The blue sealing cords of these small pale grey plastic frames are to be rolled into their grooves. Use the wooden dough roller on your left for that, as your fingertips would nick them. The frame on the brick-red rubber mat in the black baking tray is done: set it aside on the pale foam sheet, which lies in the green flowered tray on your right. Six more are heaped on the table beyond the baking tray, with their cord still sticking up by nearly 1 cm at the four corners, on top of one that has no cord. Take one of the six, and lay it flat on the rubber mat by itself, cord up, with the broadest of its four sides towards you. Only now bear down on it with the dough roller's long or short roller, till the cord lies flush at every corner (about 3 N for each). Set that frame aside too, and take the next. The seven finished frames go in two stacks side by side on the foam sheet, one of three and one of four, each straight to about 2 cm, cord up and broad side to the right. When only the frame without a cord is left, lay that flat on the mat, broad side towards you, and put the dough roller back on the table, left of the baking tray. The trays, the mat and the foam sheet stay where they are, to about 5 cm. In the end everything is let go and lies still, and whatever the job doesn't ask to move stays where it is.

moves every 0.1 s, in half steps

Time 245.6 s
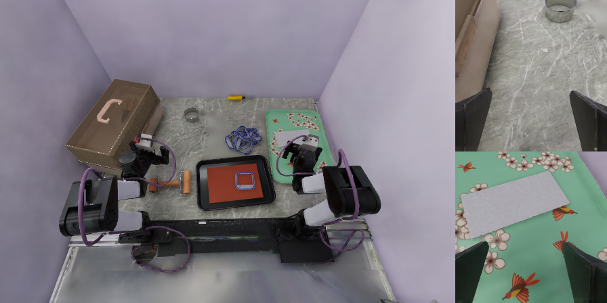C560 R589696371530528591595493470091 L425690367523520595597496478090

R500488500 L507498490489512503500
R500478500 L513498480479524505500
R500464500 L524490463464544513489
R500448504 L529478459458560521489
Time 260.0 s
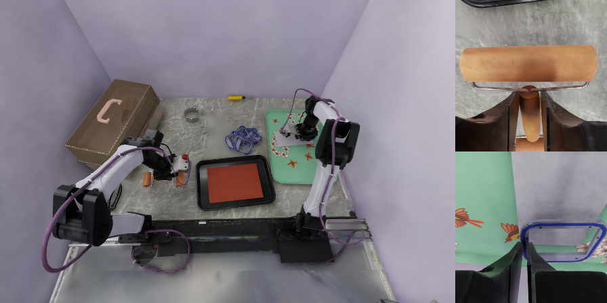C560 R603708388503600501484500599008 L446693333545589499505496400023

R495498502
R497498501
R497498501
hold
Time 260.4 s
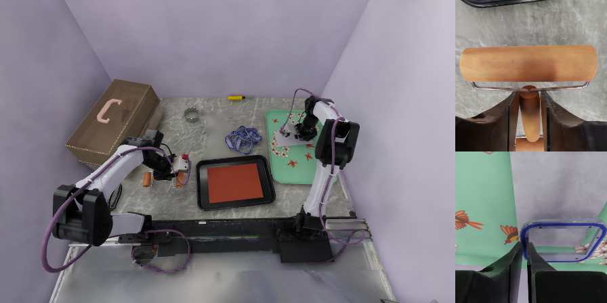C560 R603708389502600501484500599008 L446693333545589499505496400023

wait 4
R499506497
R497512496
R496518495
R496518495
R496516498
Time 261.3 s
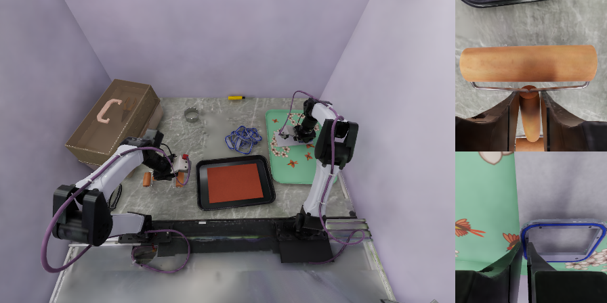C560 R602711387502600500484501599008 L446693333545589499505496400023

R496512500
R497508501
R498504504
hold
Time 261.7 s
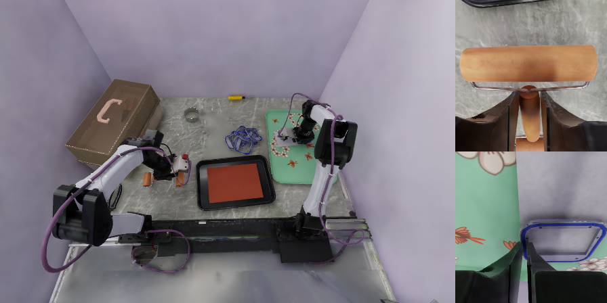C560 R601713387502600500483501599008 L446693333545589499505496400023

hold
R501496503503504499515
R502496501500504500515
R501496498500504500513
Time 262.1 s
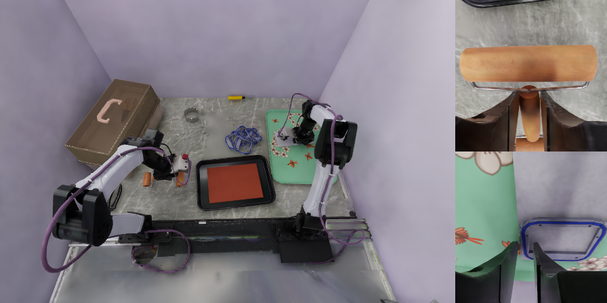C560 R601713387502600501484500599021 L446693333545589499505496400023

R501496498
hold
hold
hold
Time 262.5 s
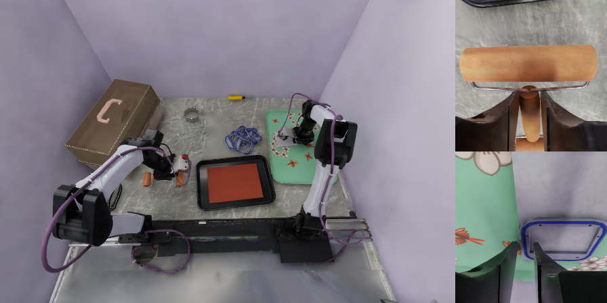C560 R601713387502600500485500599021 L446693333545589499505496400023

R500484500
R500470500
R500454500
R501438503
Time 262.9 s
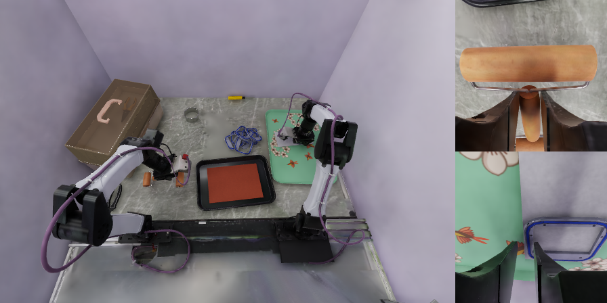C560 R601712386502600499485502599021 L445693333545589499506496400023

R482428509505494507500
R462426507504490514500
R413436506504482527506
R371446509503474538506
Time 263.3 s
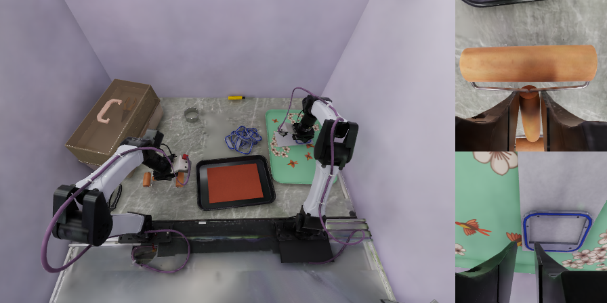C560 R595706387496600499482500598024 L445693333545589499506496400023

R340458509501468546509
R327464506498466551506
R327464506497466553509
R328472505494468554506
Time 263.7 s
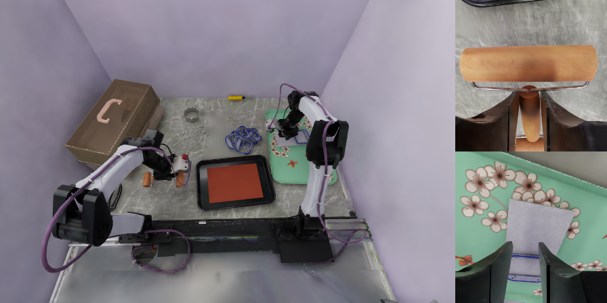C560 R570701389475597497467494594034 L445693333545589499506496400023

R330484501490468553508
R330498497484468552505
R358508491483472545505
R387508492484476539500
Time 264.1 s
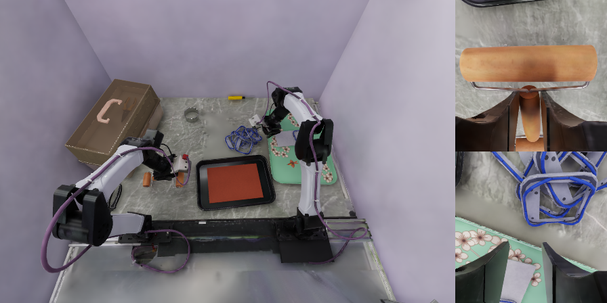C560 R546700390456589488455490589041 L445693333545589499506496400023

R430516491487484529500
R459522497491490522500
R480520494493494514500
R488514496494496511500
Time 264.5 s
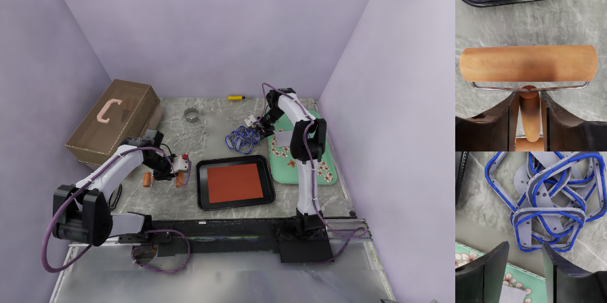C560 R540702389450585483452489587042 L445693333545589499506496400023

R490508497496496507500
R492508498496496507500
R495508497496496507500
R495508497496496507500
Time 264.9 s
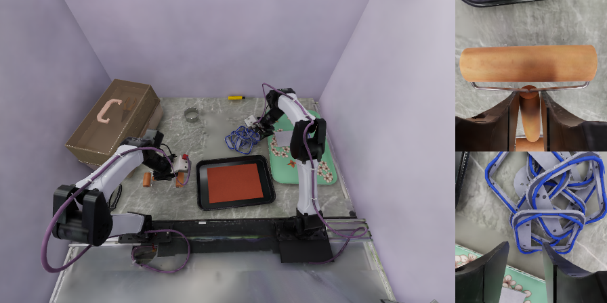C560 R539702389449584482452489587042 L445693333545589499506496400023

R494506499497498505500
R497502501
R499496502
R501494503
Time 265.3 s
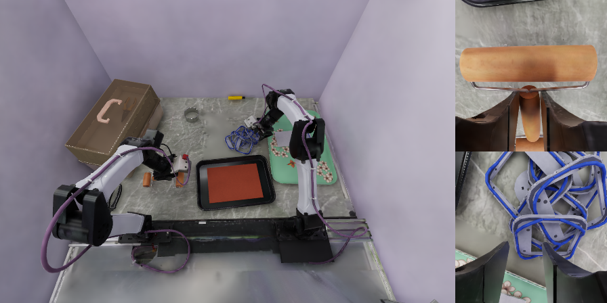C560 R538703388448583480451489586042 L445693333545589499506496400023

R504496502
R504496502
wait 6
R502508501
R503516499
R503522499
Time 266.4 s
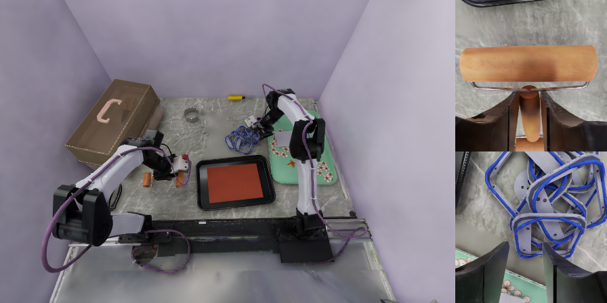C560 R538703389447583481451489587042 L445693333545589499506496400023

R504528500
R504532497
R503530499
R504530497
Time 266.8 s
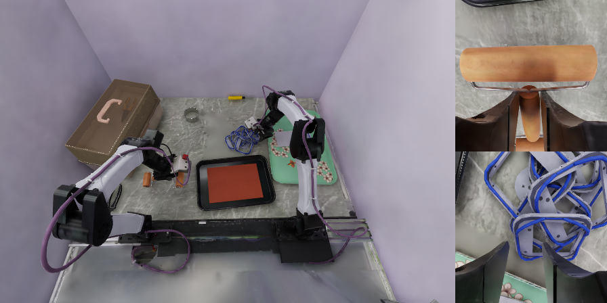C560 R539705388447583481451489587042 L445693333545589499506496400023

R503526499
R503526499
R503524499
R503522499
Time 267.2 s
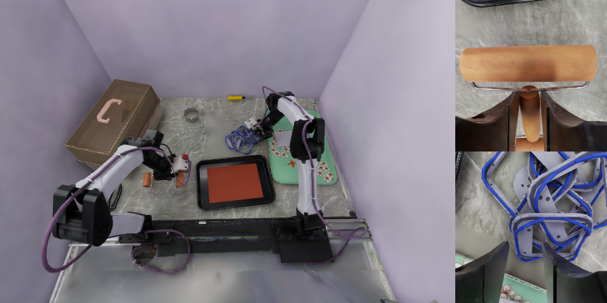C560 R539706389447583481452489587042 L445693333545589499506496400023

R502522496
R502520496
R502520496
R502518496
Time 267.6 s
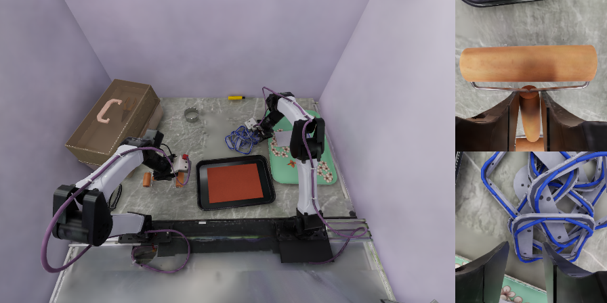C560 R539707389447583481452489587042 L445693333545589499506496400023

R502516496
R503510499
R502506501
hold
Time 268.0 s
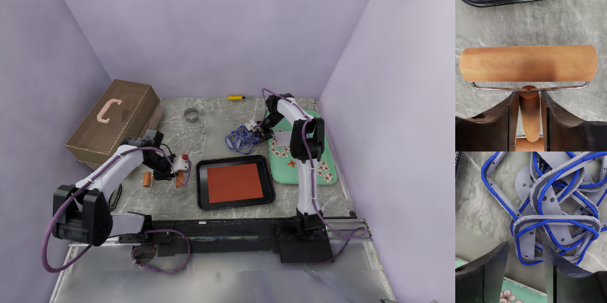C560 R539709388447583481451489587042 L445693333545589499506496400023

hold
hold
hold
R501502498498500499460
R501502498498500499460
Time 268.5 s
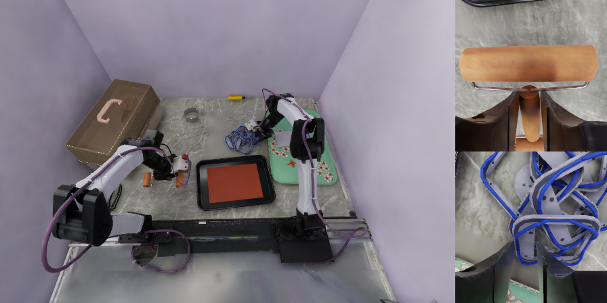C560 R539709388447583481451489587025 L445693333545589499506496400023

R501502498498500499472
R501502498498500499479
R501502498498500499479
R501502498498500499479
R504488500
R506476501
R508462502
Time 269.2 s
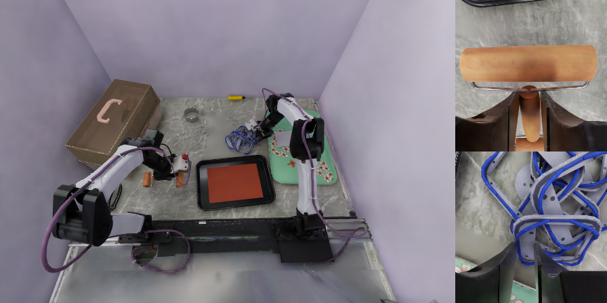C560 R539708388447583481451489587022 L445693333545589499506496400023

R510448503
R505426498503502499490
R501412489
R477416445504512484490
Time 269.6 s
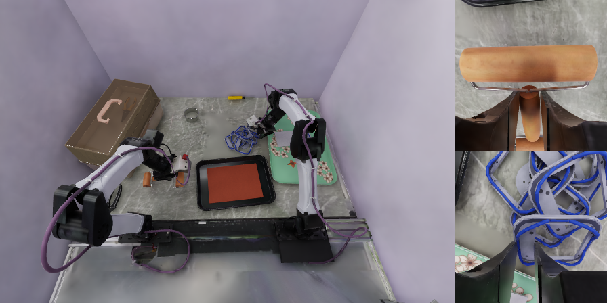C560 R540703388448583480452491587022 L445693333545589499506496400023

R457414410509522473490
R435436374515530463490
R417454375526532459490
R416488388530538459490
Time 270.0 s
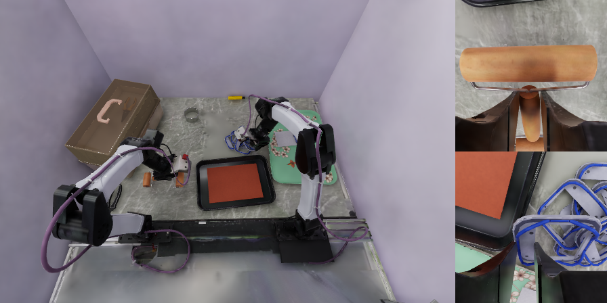C560 R533696368460590481456500590022 L445693333545589499506496400023

R429516399526546459490
R433526404524550458490
R433522404525552461490
R430516400526552464490
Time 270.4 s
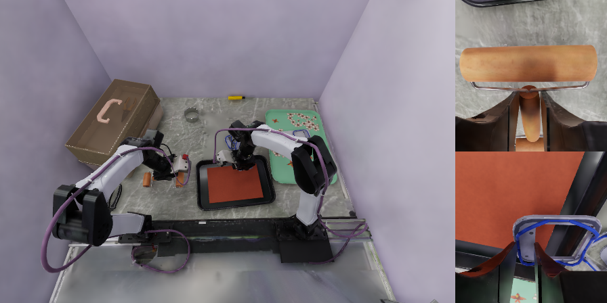C560 R522703346481597488467506594022 L445693333545589499506496400023

R431512394523552465490
R444510417522548471490
R457514435519544476490
R476526469515536485490
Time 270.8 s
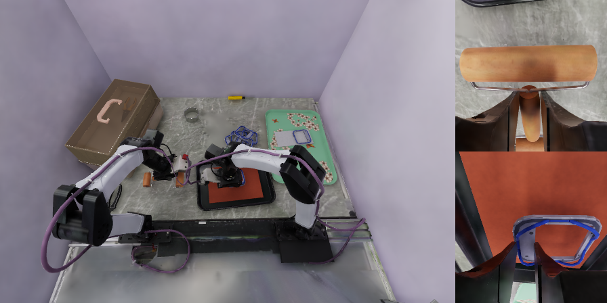C560 R512708326500600494482506598022 L445693333545589499506496400023

R487530495514530491490
R487516511514520498490
R486504513512514502490
R489498512512508504490
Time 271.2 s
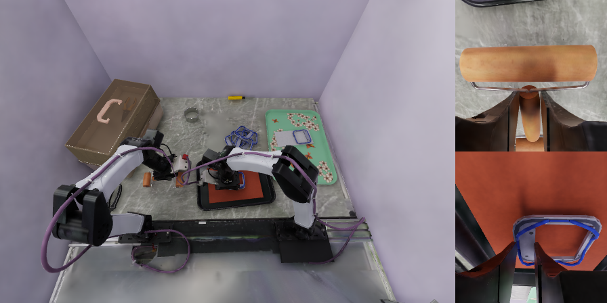C560 R511711326504600496491504600022 L445693333545589499506496400023

R490496511510506503490
R490496511509504505490
R488496510509504505490
R491496509509502505490
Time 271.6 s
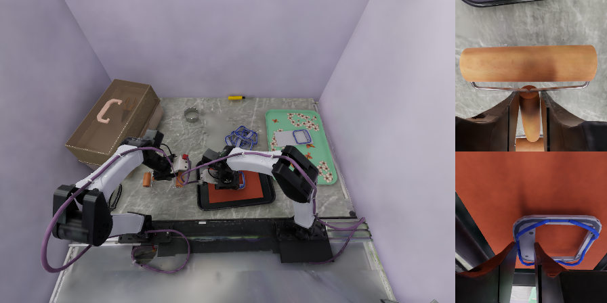C560 R511711326503600497493503600022 L445693333545589499506496400023

R493496505507502504490
R496496503
R498496499
R501496498
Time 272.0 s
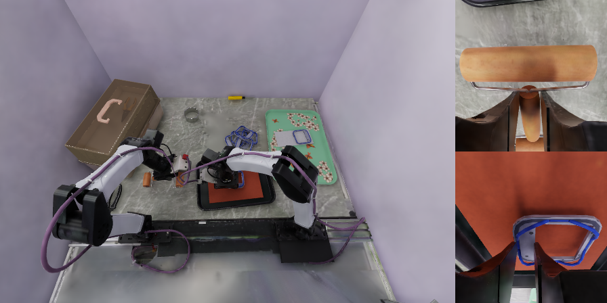C560 R510711327503600500494500600022 L445693333545589499506496400023

R502494496
R502494496
R501494498
R500494500
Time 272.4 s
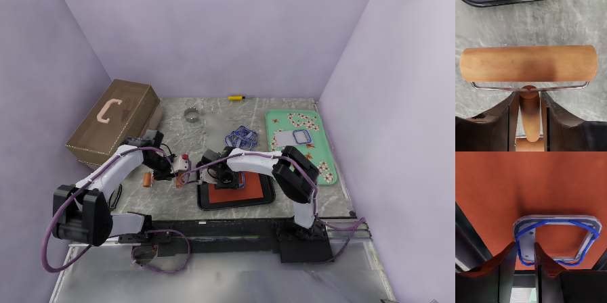C560 R511711327503600500494500600022 L445693333545589499506496400023

R499494502
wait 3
R499506502
R499514502
R499518502
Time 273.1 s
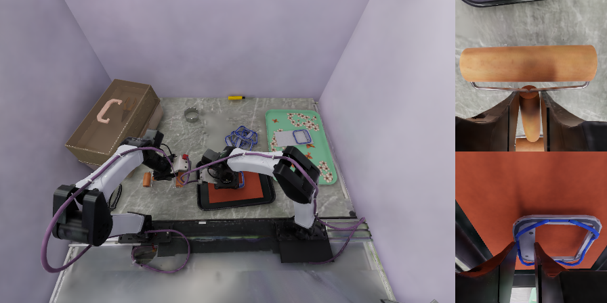C560 R510711327502600500494500600022 L445693333545589499506496400023

R502522501
R500520500
R502520501
R502516501
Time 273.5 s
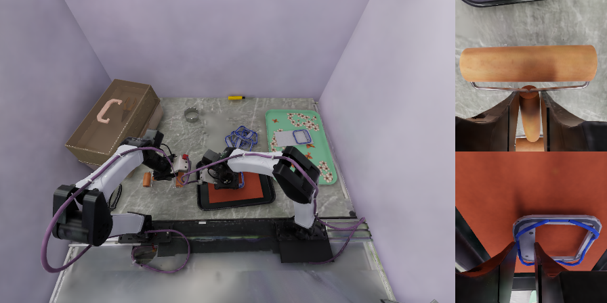C560 R510712327501600501494499600022 L445693333545589499506496400023

R503516499
R503514499497500496515
R504516497497500496515
R504514497497500496514
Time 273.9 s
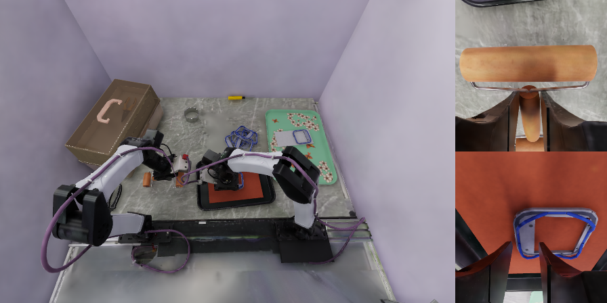C560 R510712327501600501494499600034 L445693333545589499506496400023

R504514497
R505514498
R505510498
R503504499
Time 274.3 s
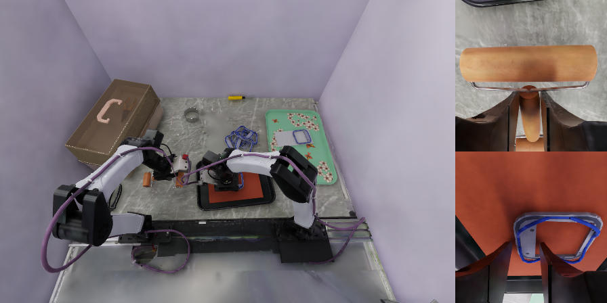C560 R510714327502600500494500600035 L445693333545589499506496400023

R500486500
R500472500
R497456501
R496440503
R500422522502506513500
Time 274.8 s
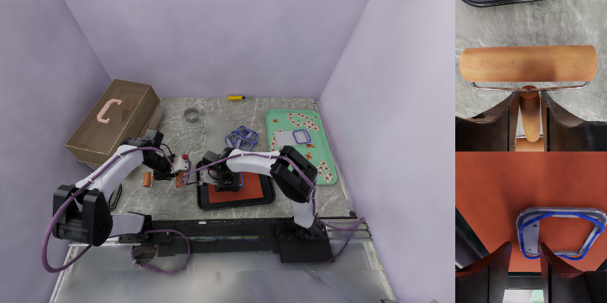C560 R511712326504600499494501600035 L445693333545589499506496400023

R502410544504512522500
R520402587505522539500
R531398627506530553500
R536400650508532563500 L524500501501500507490
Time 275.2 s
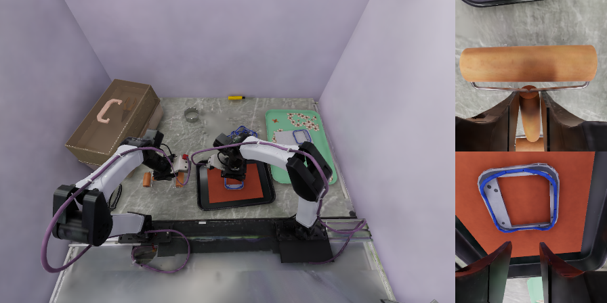C560 R516705336495600500506501600035 L445693333545589499506496400023

R532402659512530567500 L548500503500500513490
R518402659517526570500 L594498506501498528490
R510398661523524573500 L624494513501494537490
R510396661528522571500 L645486529506488544490
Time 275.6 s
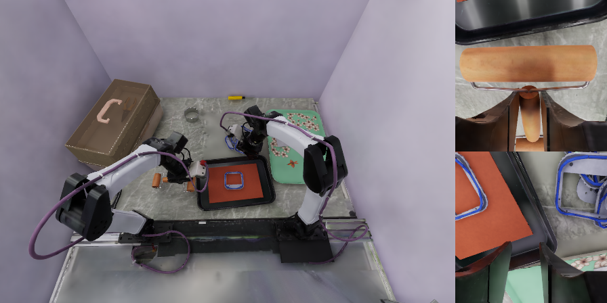C560 R528694363467594509531502595035 L460695330531595492498493400023

R509396663531522570500 L652480541513480545490
R503412637530516559500 L641484540514476546490
R493428612524510549500 L628488531512476547490
R481448567518502534500 L592502519510478541490
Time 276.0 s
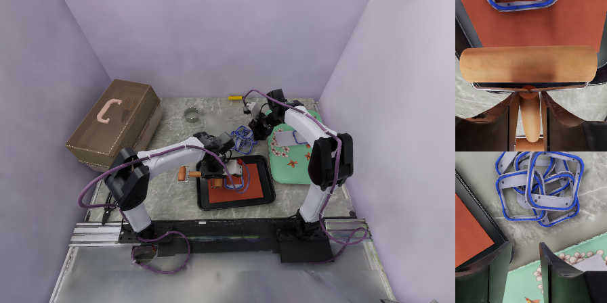C560 R534686381449583524543500590035 L487694335513599497500497400023

R473454542514498525500 L561512512507480533490
R473456526512496520500 L529520504506484528490
R476458524510498516500 L520522506504488522490
R479460523510498515500 L513510509506492514490
